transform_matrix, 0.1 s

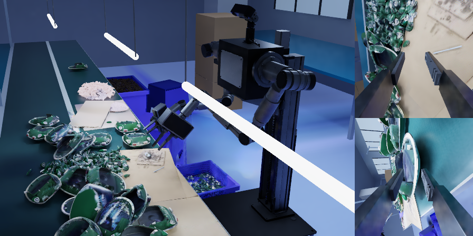R 404 -389 42, 85 41 -32, -29 -14 -95, 28. L 466 29 132, 65 -8 -75, -76 -15 -64, 32. Camera 947 1614 874, -32 -88 -34, -94 34 0
right matrix: 0.433 -0.287 0.854 0.404 -0.901 -0.145 0.409 -0.389 0.006 -0.947 -0.322 0.042; gripper: 0.028
left matrix: 0.063 -0.755 0.652 0.466 -0.984 -0.154 -0.084 0.029 0.164 -0.637 -0.753 0.132; gripper: 0.032

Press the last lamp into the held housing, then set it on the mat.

right matrix: 0.439 -0.294 0.849 0.385 -0.898 -0.148 0.413 -0.398 0.004 -0.944 -0.330 0.048; gripper: 0.026
left matrix: 0.063 -0.756 0.651 0.466 -0.985 -0.154 -0.084 0.029 0.163 -0.636 -0.754 0.132; gripper: 0.031
